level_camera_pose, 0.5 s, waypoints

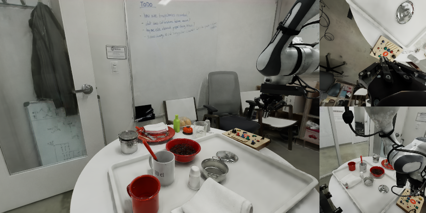R 511 234 666, 1 99 17, -87 -7 48, 0. Camera 415, -1 25 97, 100 3 0
R628559417501599517413493548000

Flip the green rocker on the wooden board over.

R634579433498598520430484569000
